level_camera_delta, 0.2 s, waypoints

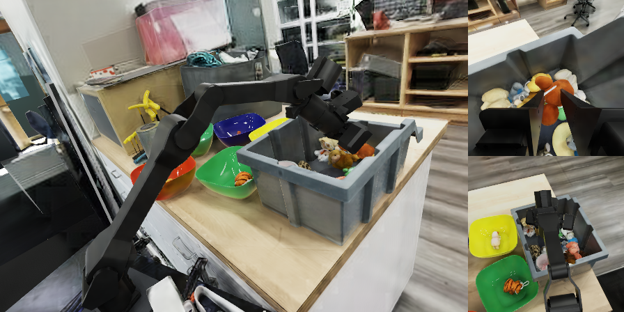R 235 328 566, 65 75 11, 19 -2 -98, 22. Camera 433, -11 46 88, 97 23 0

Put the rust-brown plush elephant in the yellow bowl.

R484442498502499495495
